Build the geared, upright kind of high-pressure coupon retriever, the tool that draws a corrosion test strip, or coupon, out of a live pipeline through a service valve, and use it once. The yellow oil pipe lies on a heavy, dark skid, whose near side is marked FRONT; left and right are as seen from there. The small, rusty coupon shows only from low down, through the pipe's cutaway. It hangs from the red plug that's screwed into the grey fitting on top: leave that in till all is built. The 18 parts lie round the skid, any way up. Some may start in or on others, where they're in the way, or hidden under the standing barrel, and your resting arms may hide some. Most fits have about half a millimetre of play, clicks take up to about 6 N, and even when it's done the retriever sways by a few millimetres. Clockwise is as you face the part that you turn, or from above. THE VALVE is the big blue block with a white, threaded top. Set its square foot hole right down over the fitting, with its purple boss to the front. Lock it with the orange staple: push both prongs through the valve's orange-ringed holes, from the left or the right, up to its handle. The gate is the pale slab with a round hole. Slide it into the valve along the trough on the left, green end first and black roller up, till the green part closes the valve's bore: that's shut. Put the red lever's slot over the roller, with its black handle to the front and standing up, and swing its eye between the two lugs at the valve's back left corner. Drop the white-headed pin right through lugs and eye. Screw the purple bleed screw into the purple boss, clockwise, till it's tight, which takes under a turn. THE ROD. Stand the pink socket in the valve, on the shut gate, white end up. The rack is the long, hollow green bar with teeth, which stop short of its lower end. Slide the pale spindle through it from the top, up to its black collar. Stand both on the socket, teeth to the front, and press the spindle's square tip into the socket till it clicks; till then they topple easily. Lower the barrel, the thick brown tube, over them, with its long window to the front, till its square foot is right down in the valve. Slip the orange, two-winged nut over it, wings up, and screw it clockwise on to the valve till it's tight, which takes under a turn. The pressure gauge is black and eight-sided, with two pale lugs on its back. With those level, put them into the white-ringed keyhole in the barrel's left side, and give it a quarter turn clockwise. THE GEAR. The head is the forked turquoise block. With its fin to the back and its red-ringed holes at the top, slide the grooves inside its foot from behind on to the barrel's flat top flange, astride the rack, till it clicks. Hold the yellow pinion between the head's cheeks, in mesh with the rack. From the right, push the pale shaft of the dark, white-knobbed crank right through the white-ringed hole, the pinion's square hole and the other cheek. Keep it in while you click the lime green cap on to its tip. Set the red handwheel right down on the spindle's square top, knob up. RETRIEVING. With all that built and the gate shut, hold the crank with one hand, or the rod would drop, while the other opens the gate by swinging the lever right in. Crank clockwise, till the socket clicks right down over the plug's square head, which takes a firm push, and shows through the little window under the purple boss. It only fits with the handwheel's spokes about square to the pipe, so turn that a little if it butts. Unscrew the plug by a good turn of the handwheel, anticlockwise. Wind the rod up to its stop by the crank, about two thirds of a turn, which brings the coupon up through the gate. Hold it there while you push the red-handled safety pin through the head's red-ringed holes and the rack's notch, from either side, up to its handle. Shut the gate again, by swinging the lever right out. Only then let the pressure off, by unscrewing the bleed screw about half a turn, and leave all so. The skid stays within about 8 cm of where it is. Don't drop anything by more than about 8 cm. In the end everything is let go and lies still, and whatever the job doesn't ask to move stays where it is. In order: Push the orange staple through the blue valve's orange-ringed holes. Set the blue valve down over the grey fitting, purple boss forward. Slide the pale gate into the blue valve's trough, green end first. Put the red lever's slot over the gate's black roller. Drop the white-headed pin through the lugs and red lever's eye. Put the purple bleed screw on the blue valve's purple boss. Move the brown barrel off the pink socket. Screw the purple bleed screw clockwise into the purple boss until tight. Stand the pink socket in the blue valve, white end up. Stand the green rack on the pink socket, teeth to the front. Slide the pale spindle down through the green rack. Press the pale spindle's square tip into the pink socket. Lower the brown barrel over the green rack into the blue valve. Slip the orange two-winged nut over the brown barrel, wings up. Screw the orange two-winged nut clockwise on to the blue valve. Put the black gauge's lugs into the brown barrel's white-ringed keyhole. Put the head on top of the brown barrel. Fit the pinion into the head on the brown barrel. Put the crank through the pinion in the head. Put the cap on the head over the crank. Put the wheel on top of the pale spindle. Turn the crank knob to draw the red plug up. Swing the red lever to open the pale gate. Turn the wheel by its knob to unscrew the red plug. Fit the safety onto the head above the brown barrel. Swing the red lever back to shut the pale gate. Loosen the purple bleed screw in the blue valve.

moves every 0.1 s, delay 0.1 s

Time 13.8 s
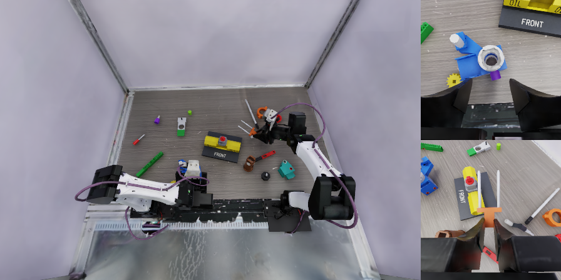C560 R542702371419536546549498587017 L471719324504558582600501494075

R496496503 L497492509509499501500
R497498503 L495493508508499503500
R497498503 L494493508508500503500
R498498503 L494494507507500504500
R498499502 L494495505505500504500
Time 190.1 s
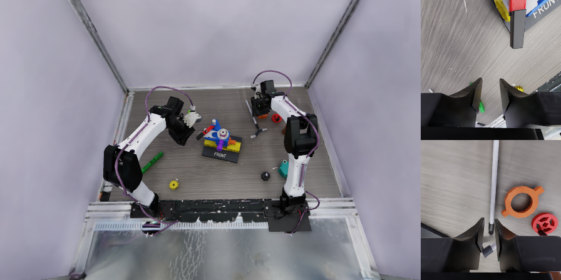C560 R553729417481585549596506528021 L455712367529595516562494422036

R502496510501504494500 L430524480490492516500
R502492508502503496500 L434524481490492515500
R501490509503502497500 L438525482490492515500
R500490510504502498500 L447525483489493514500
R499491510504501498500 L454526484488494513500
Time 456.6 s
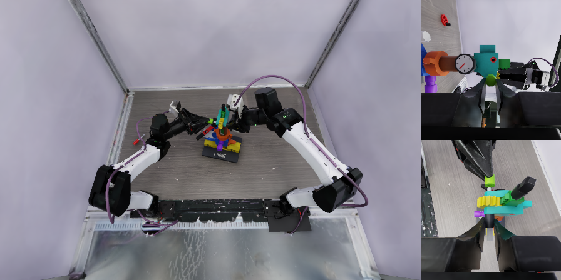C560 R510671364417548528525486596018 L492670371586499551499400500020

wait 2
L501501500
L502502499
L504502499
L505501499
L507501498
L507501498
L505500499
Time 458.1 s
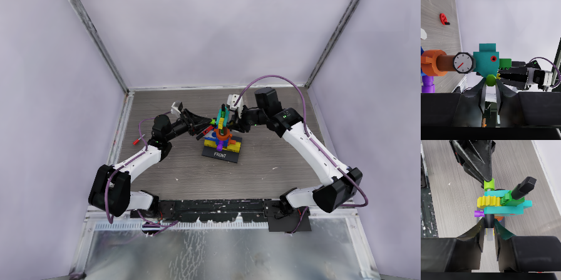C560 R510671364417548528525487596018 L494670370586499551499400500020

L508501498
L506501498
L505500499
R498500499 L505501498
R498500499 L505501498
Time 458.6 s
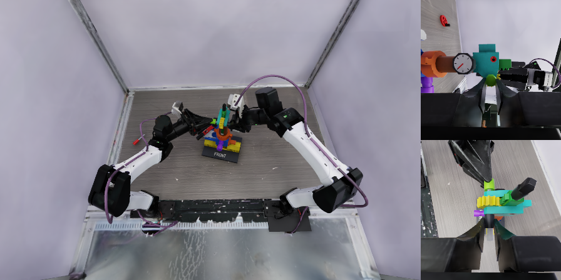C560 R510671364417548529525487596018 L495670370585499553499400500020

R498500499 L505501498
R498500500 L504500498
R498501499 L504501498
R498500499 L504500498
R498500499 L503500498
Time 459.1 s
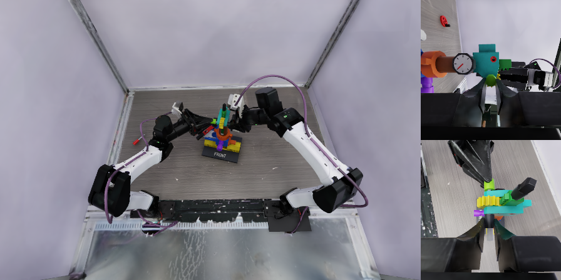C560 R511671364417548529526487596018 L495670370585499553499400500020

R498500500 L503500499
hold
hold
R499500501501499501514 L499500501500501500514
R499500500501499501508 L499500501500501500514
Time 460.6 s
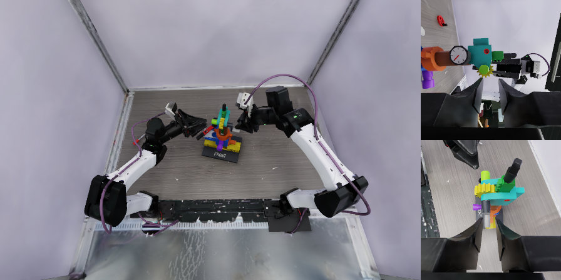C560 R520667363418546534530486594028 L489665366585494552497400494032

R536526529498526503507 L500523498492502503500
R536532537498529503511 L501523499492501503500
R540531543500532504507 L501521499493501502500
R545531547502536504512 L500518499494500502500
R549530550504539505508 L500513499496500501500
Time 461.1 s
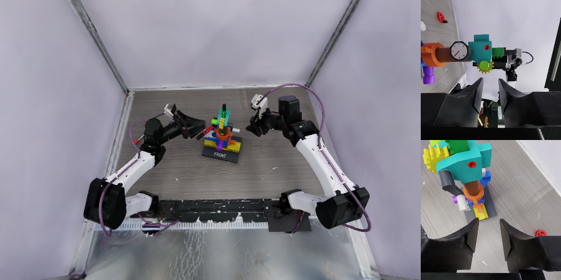C560 R534680371430547554557490582043 L488668365586497551498400498032

R551532552504541505512 L500505500
R553534552505541505507
R554534553505541505511
R555538553505542505507 L500498500
R556541552504542505512 L500497500
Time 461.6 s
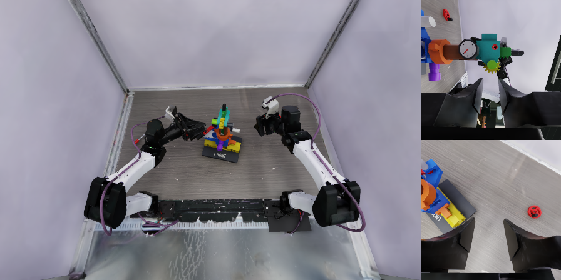C560 R549696383455546576584492554057 L488671364586500551499400501032

R557540550504542505507 L500497500
R557540548505542505512 L499497500
R558540547505542504507 L500497500
R555540542505540504505 L500498500
R554538539504538503500 L500498500
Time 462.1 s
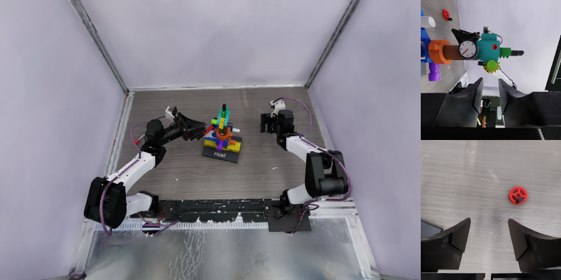C560 R566717397490549586599496514074 L488671364586500551499400501032

R547529535505533502500
R542520534506529502500
R530500531508521501500
R522488526509515500500
R515483519509510500500
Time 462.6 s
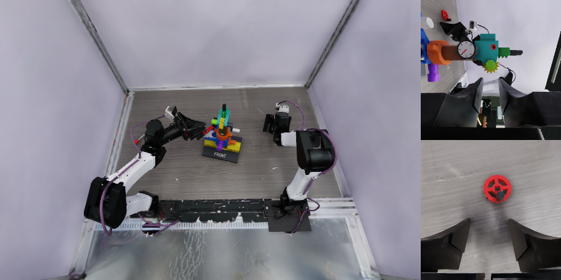C560 R580736405517554582598497481074 L488670364586499551499400500032

R512485516507508500500
R511487514506507500500
R511488513505506499500
R510490512505505499500
R507496507503504499500
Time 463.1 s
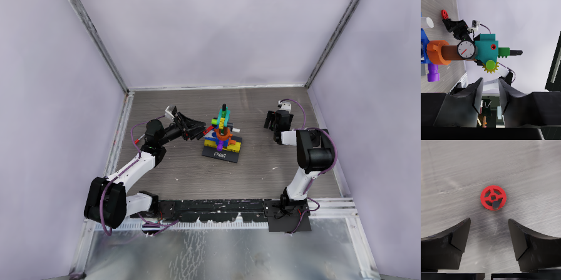C560 R582732409522549584597499476074 L488670364586499551499400500032

R503501502
R500503500
hold
hold
hold
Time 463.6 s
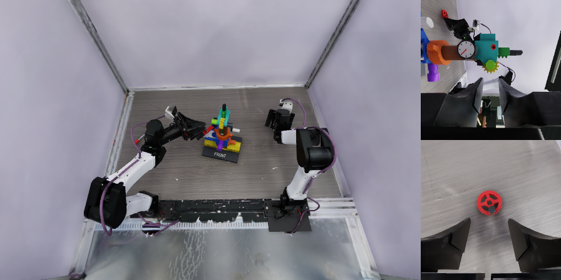C560 R584732410525547584596498472074 L488670364586499551499400500032

R501504508
R504507513
R504508514
R504508512
R503506511
R501504512
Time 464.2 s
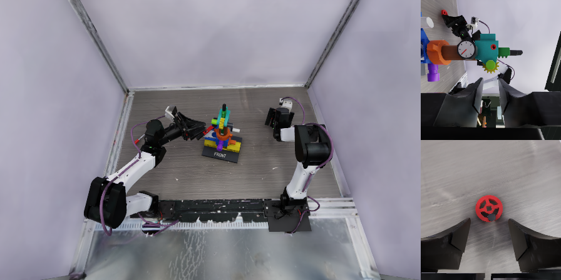C560 R585735413526548584596498471074 L488670364586499551499400500032

R500504509
R500504507
R500504507
R500504508
R500505509
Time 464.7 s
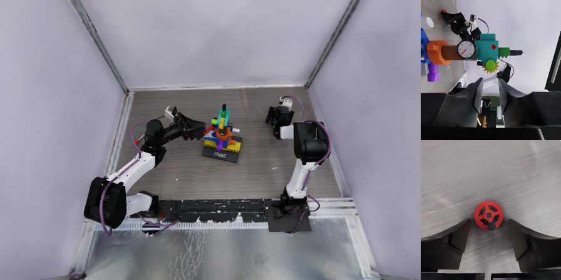C560 R586736417527547584595498470074 L488670364586499551499400500032

R499504506
R498503503
R498501501
R498500500
R498501500
R497501500
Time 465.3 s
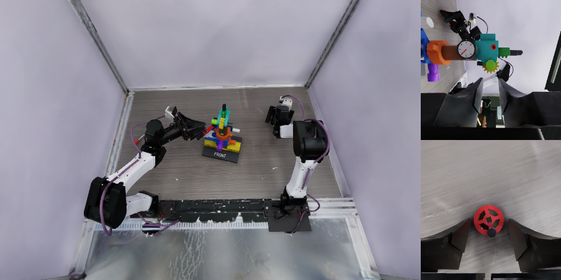C560 R587737419527547584595499470074 L488670364586499551499400500032

R498501500
hold
hold
hold
hold
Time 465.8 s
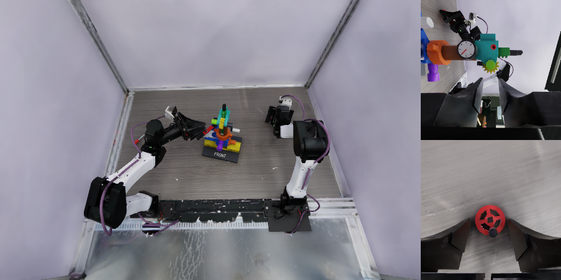C560 R586737419524547585596499473074 L488670364586499551499400500032

hold
R500500499499501500460
R500500499499501500460
R500501499499501500460
R500501499499501500460
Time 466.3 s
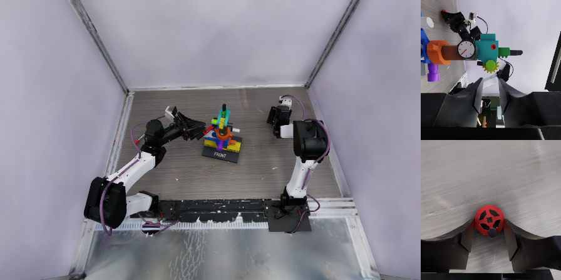C560 R586737419524547585596499473055 L488670364586499551499400500032

R500501499499501500460
R500500499499501500460
R501486497498501500490
R501472495497501500490
R490457482497499500490
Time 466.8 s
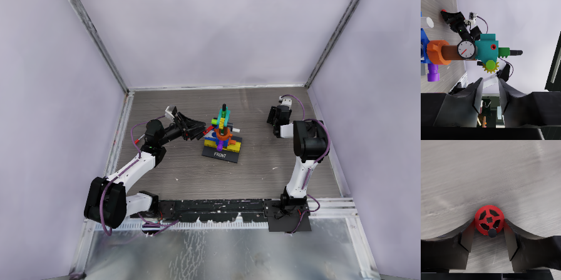C560 R586737419524548584596498473055 L488670364586499551499400500032

R478442470499497500490
R468433464501495500490
R458440458499492500490
R455454456495490500490
R458465456492490500490
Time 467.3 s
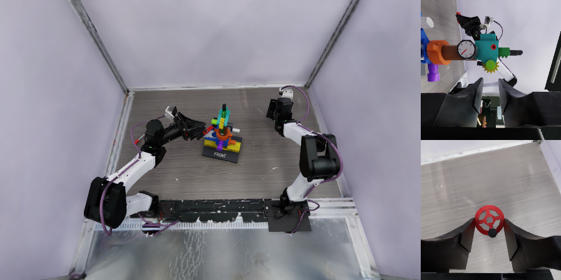C560 R577712413519545587598498480055 L488670364586499551499400500032

R459465460491489500490
R459456466493489500490
R458444472497488500490
R457440472498487501490
R457443470498486501490
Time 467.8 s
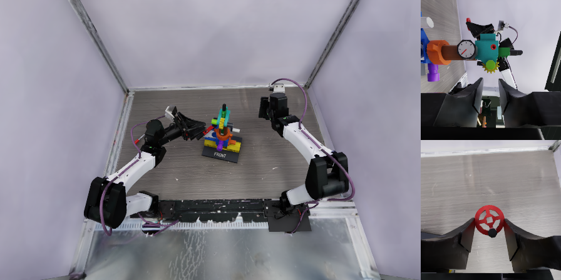C560 R560695402505549587600497496055 L488670364586499551499400500032

R457446468497485500490
R457448466496484500490
R457448464496483500490
R458448461496481500490
R459449459496481499490
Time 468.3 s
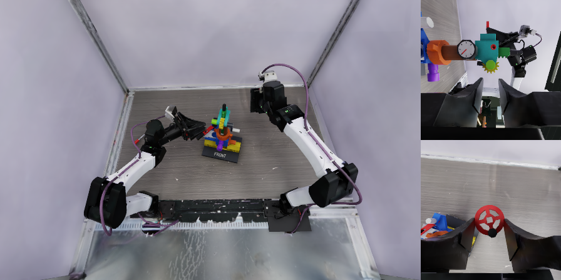C560 R543671394489548587599498514055 L488670364586499551499400500032

R459452457496479499490
R459456456496478498490
R457461456496476497490
R454465457496475497490
R452477465497475497490
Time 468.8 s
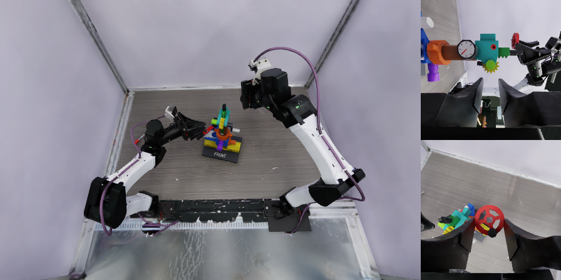C560 R527646381467545583593499537055 L488670364586499551499400500032

R455489473497477497490
R461500481497481496490
R472505487497486497490
R476506494498489498490
R480506498499492499490
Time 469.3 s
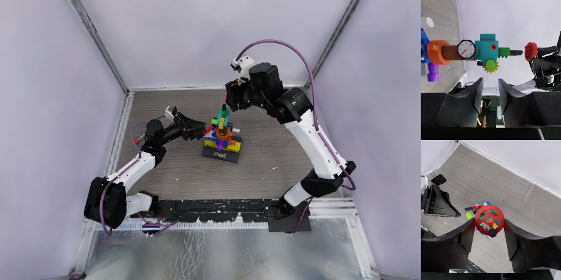C560 R513640374451547574583498556055 L488670364586499551499400500032

R479504501500493500490
R478504502500493500490
R480502501501493501490
R483498501502494502490
R487496499502495502490
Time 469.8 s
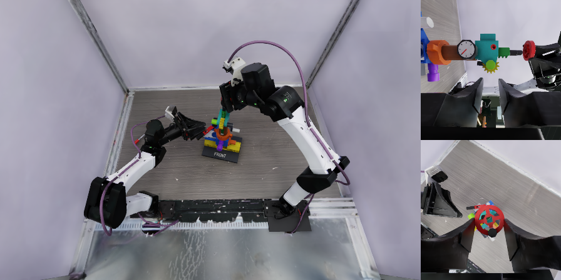C560 R509644375450550571581498559055 L488670364586499551499400500032

R488497499503496502490
R489500499502496502490
R490503498502496502490
R491507498501496502490
R492507497501496501490
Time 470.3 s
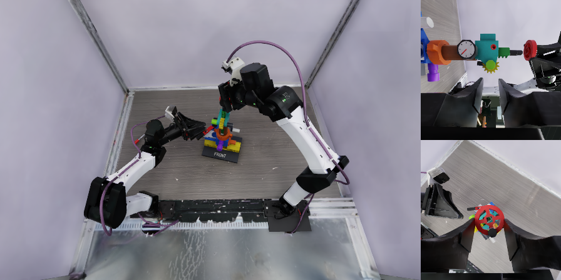C560 R508644375449549570580498560055 L488670364586499551499400500032

R494500496502496502490
R495492495503496503490
R495493494503497503490
R496494494503497503490
R496494494503497503490
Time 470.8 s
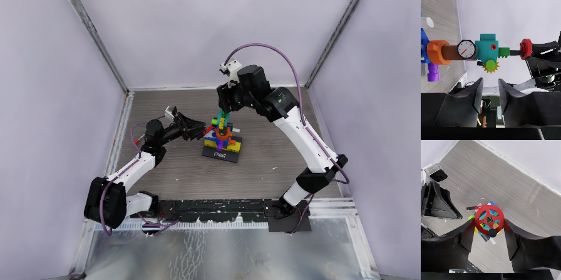C560 R507647376449550569580498560055 L488670364586499551499400500032

R496494494502497502490
R496494497502498502490
R497498499
R498500501
hold
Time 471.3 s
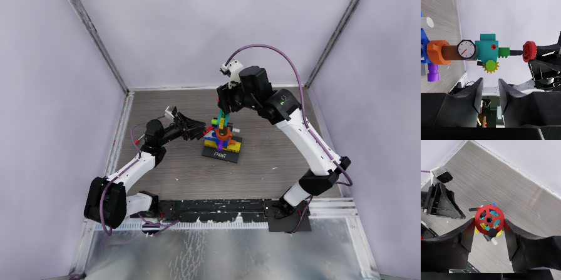C560 R506645375446547570578498562055 L488670364586499551499400500032

R500503500
R500503500
R500503500
R501502500
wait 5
R500504499
R500507498
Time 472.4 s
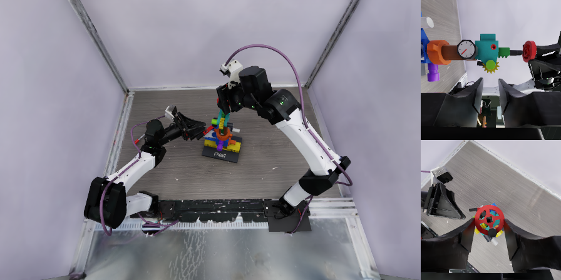C560 R506645375446547569578498562055 L488670364586499551499400500032

R499506498
hold
R499494500
R500493501
R500494501
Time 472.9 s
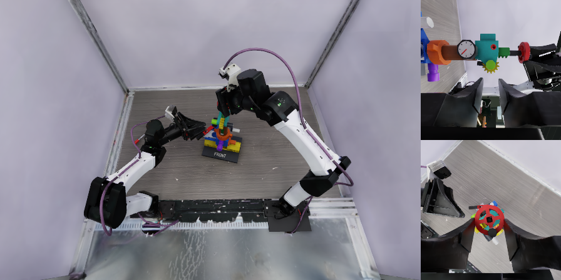C560 R505648374446549568578498563055 L488670364586499551499400500032

R500495501
R500497501
hold
hold
hold
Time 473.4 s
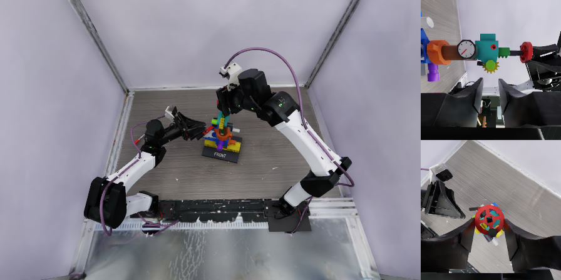C560 R505647374445547569578498563055 L488670364586499551499400500032

hold
R501501500
R500502501
R500504501
R500507501
R501509500
R501506500
R501503500
R500500501
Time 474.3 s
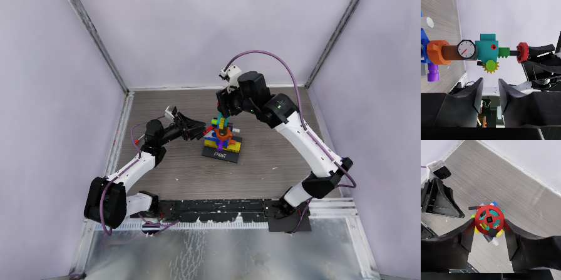C560 R505649374446548569578498563055 L488670364586499551499400500032

hold
hold
R500502501
R500502501
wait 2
R500503501
R500506501
R500508501
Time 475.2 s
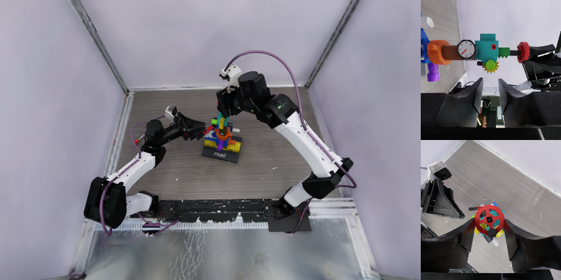C560 R505650374445547569578498563055 L488670364586499551499400500032

R501508500
R501504500
R501504500
R500504501
R500504501
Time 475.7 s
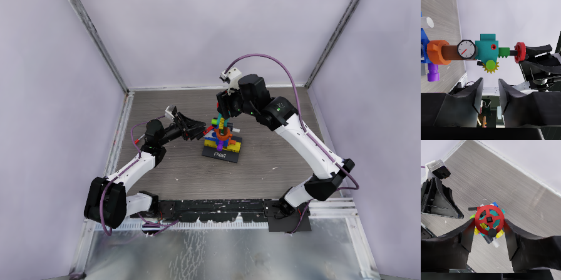C560 R505651374445546569578498563055 L488670364586499551499400500032

R501504501
R501504501
R501504501
R500504500
R500504500
R500504500
R501504500
R500504500
R500504500
R500503500
R500502500 L496511500511500511500
R500500500500500500490 L491522501522500522500
R500500500500500500514 L487527501530500529500
R500500500500500500514 L484525501534501532500
R511491486500500500513 L484521501537501532500
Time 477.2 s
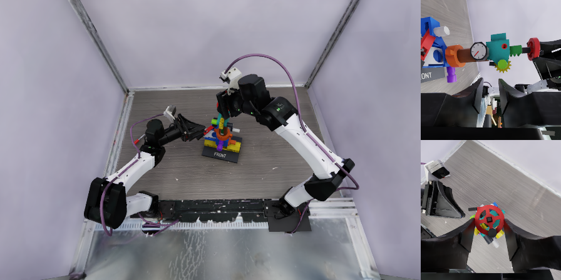C560 R505651374445546570578498563055 L487676365586505551512401490032

R522480472 L484518502538502532500
R526482470503492503493 L483517504538501532500
R528485471506484506493 L481518507538500532500
R525501478507479508487 L480520508538498533500
R520512486508476508492 L480523509538498533500
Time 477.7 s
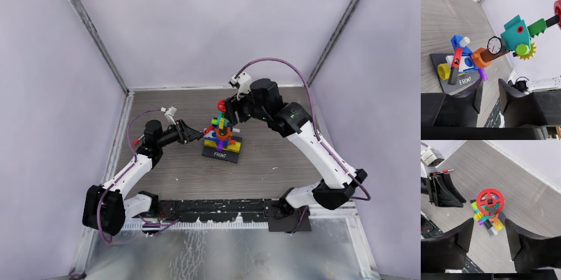C560 R513650366441546566575500567061 L481685365583516553546427450032

R513522488510471509487 L480529508536497533500
R510526486512467510492 L481531507536498533500
R510528486514465511487 L484530506534498530500
R509528486516464512492 L486525506533499527500
R503523488516466512494 L489521507528499521500
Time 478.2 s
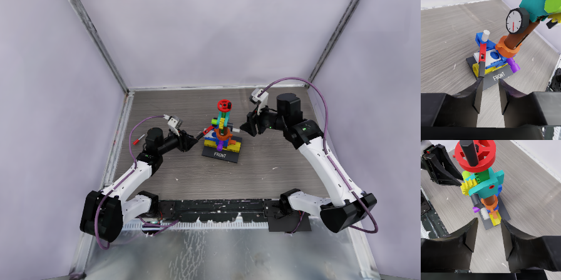C560 R526668363424541551557505582043 L475698366576525561565470431032

R500522490515468511500 L491517507524499517500
R493514493514472510500 L494506508518499510500
R489510496512476509500 L497498508513499506500
R488504498510482506500 L498491508510499502500
R491498498508488505500 L499490506507499501500
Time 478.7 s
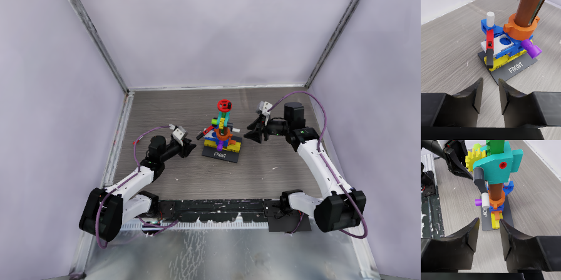C560 R527680361409529531533503594040 L472707366572527564568495427032

R494492498507492503500 L500491505506499500500
R496492498505494503500 L500492504505499500500
R497494498503495502500 L500493503504499500500
R497495498502496502500 L501495502
R498495499502497502500 L500497501
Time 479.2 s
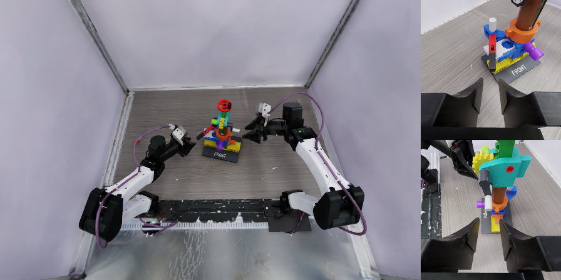C560 R526680361407525526526499596040 L472705367571524566569499427032

R499496500 L500497500
R500497501
hold
hold
hold
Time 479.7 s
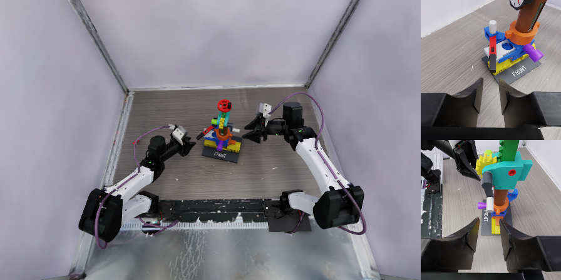C560 R525679360406523524524498597040 L472704367571523567569500427032

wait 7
R497499502
R495499504501501500500
R492500505
R492502506
R490505504
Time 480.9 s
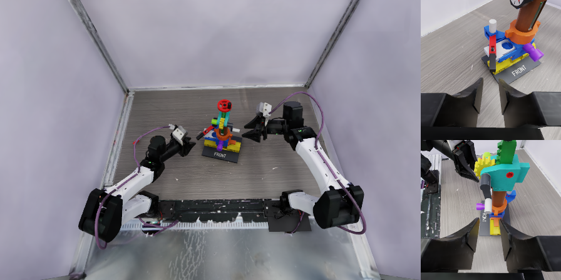C560 R525679361406522525524496597040 L472704367571524567569500427032

R489506503498502499500
R488507503498502499500
R488509503497503499500
R489510503497503499500
R489511503496503499500
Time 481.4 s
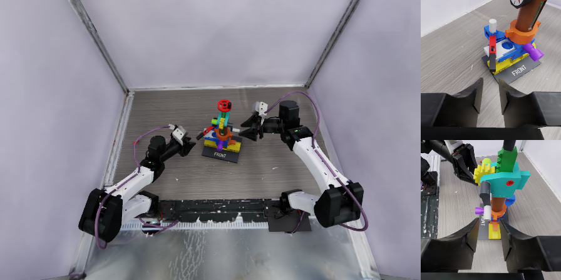C560 R521678363406522525524494597040 L472704367571524567569500427032

R492513502496502499500
R491514501495502499500
R491515501495501499500
R491515499496501499500
R494514499496501498500
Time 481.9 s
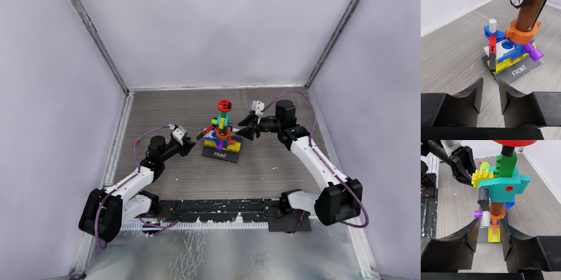C560 R518678364406521525524495597040 L472704367571524567569500427032

R497513498496502498500
R498513498496502498500
R498513497496502499500
R498513497496501499500
R498512497496501499500
